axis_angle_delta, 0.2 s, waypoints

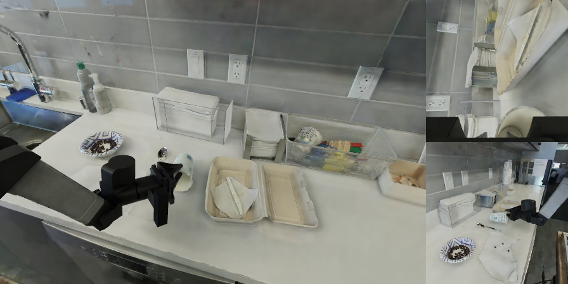R 472 -132 84, 76 -61 -22, -26 2 -97, 26. Camera 53 -374 564, 75 24 -62, 32 -95 2

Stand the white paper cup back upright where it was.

position: 0.0 0.0 0.1; rotation: 0.18 -0.78 -0.60 0.2; gripper: 2.1
